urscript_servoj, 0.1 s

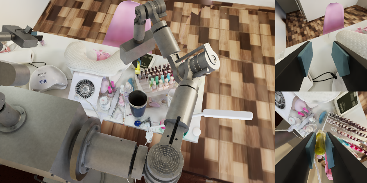R joints -6 83 35 -57 66 112 -9, 461 -190 281, 2 5 -100, 78 -63 -2, 16. L joints -109 -76 105 -113 -16 77 0, 566 398 200, 74 -22 -64, -35 -93 -9, 35. Camera -119 -345 1049, 49 13 -86, 25 -97 0
servoj([-0.1004, 1.4509, 0.6143, -0.9904, 1.1499, 1.9469, -0.1485]) # right
rq_move(205) # right
servoj([-1.9077, -1.3340, 1.8406, -1.9793, -0.2798, 1.3446, -0.0045]) # left
rq_move(145) # left

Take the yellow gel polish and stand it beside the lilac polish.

servoj([-0.1185, 1.4960, 0.6475, -0.9899, 1.1128, 1.9182, 0.1480]) # right
rq_move(255) # right
servoj([-1.8998, -1.3922, 1.9734, -2.0848, -0.2049, 1.4202, -0.0084]) # left
